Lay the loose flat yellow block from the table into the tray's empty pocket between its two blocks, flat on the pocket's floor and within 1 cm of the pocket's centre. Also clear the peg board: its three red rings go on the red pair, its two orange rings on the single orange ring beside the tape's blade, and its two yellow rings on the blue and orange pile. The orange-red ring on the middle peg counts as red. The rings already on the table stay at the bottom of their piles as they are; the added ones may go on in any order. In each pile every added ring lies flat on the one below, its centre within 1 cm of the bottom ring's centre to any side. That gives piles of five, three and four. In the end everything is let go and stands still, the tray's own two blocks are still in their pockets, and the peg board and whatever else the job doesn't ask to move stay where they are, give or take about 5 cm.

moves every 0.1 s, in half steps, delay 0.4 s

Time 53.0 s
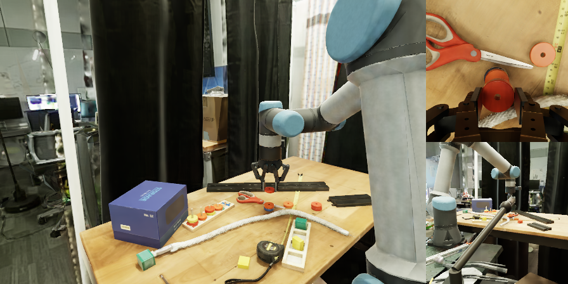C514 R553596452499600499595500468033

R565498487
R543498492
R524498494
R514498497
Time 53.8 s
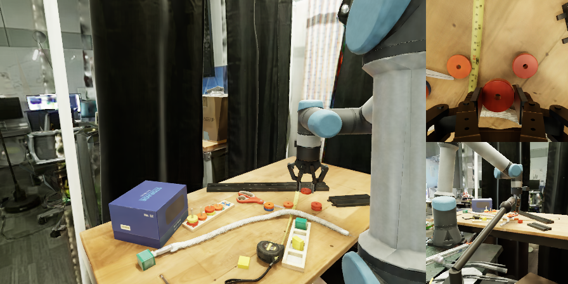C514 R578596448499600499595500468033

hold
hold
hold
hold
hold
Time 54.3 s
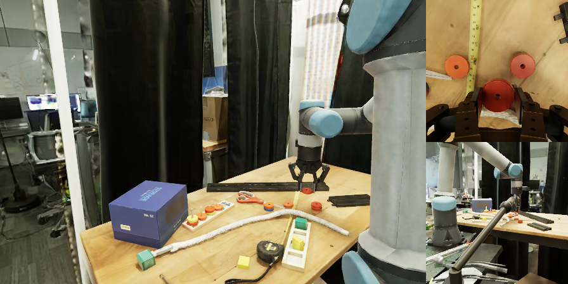C514 R578596447499600499595500468033

R510502502
R520504503
R538512508
R555520510
R556536509
R554548508
R539556507
R527558504
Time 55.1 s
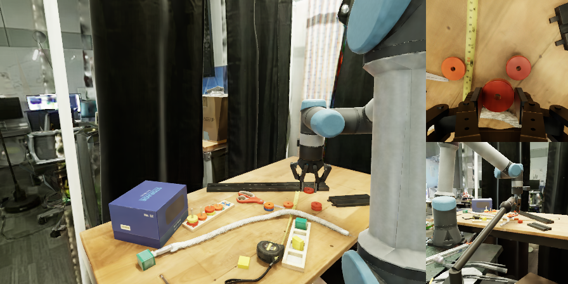C514 R581596448499600500595500468033

R514554502
R507550501
R504540498
R502532499
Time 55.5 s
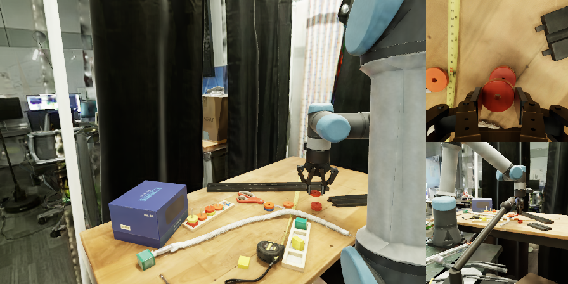C514 R587602449499600500595500468033

R502522499
R501516497
R499510498500500500515
R499508498500500500515
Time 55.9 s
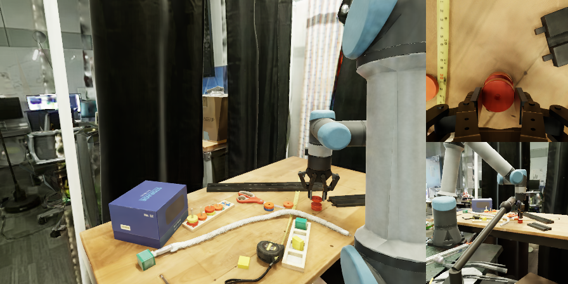C514 R588606449499600500595500468033

R499508498500500500515
R500506500500500500515
R500506500498500501509
hold
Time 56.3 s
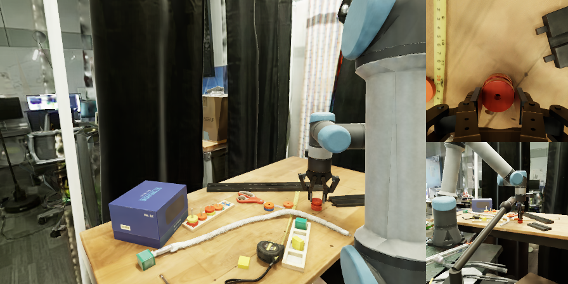C514 R588607449500600500595501468033

hold
hold
hold
R499496503
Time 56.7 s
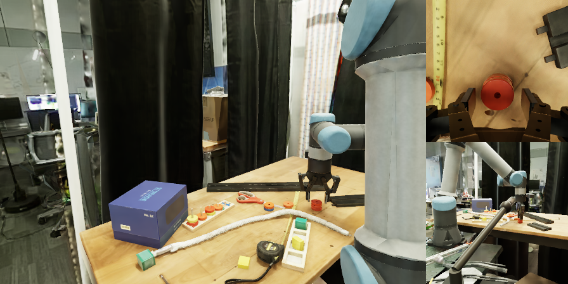C514 R588608449499600500595500468048

R499496503
hold
hold
hold
hold
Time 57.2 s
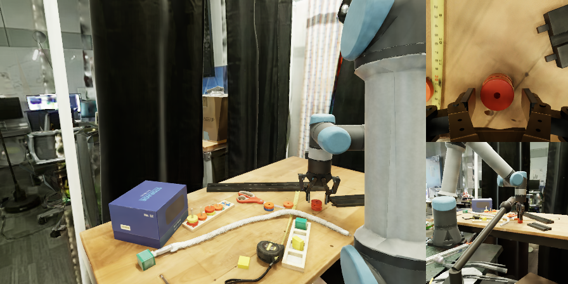C514 R588608449499600499595501468048

R500488500
R500476500
R486452498
R472430498
R424426496502504499500
R380428494502506499500
R335446490502512499500
R303464488502514499500
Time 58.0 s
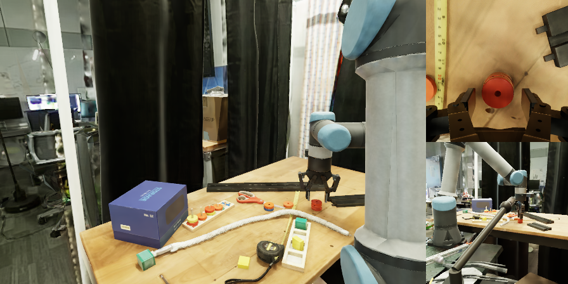C514 R587605449499600499595501468048

R283478488500518500500
R273488486500520500500
R268496486499522498500
R266500485499524498500
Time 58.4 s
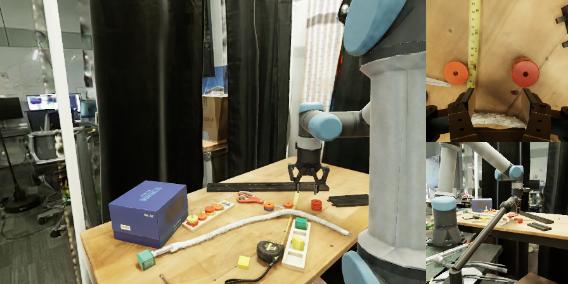C514 R569597449499600500593501464048

R263502484499524498500
R263502484500524500500
R265502483500524500500
R269502483500522500500
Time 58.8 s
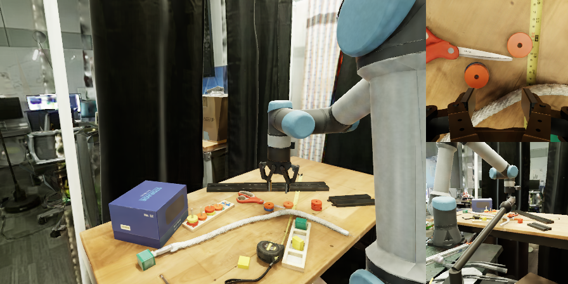C514 R545595448499600500590501457048

R292504485500520500500
R315504485500518500500
R354504487500512500500
R389504489499508498500
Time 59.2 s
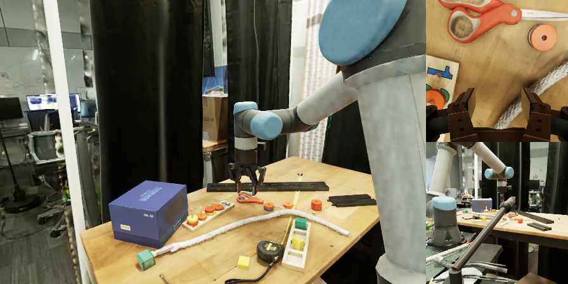C514 R517595447499600500585501448048

R427504493
R457504495
R476504497
R489504497
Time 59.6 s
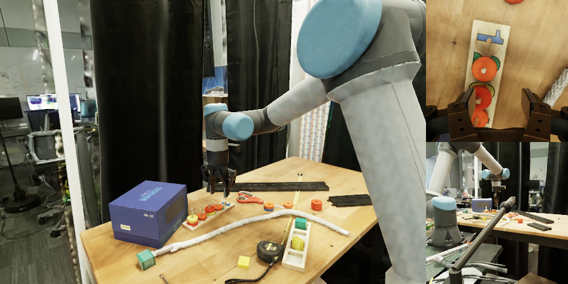C514 R496595445499600500582501442048

R495504498
R496506497
R499504498
R499504498
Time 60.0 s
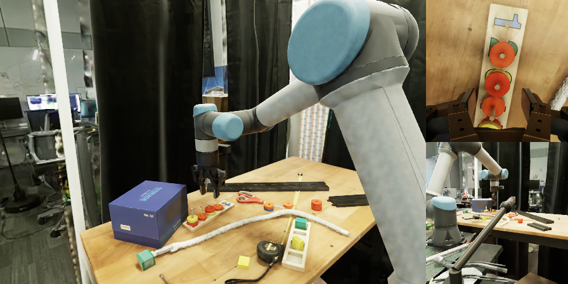C514 R491595445500600500581500442048

hold
hold
hold
hold
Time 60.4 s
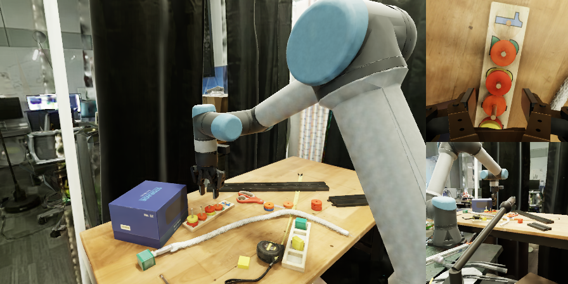C514 R491596444500600500581500442048

R500508500
R500518500
R500534500
R502548499
R501554497
R501556497
R501552497
R501546497
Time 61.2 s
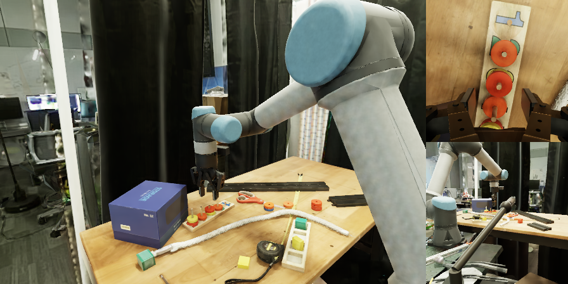C514 R491598445500600500581500442048

R501536497
R501528497
R501518497
R501512497
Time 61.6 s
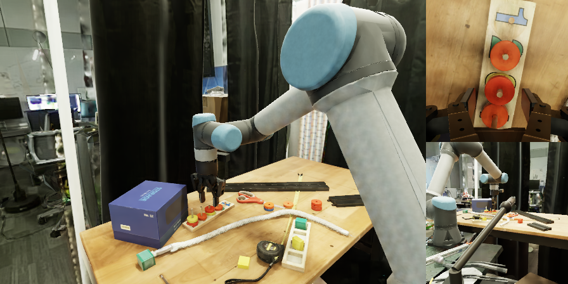C514 R491604445500600500581500442048

R501508497
R501506497
R501504497
hold
